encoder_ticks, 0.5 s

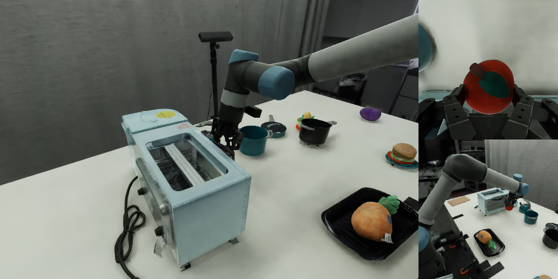R joints -181 -45 71 -116 -75 94, 759 185 109, 1 26 -97, -100 9 1, 62. Camera 280 555 508, 71 -48 -51, -57 -82 -2
-11,1535,2853,727,1195,3119,62

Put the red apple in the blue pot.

-13,1531,2850,727,1195,3118,22
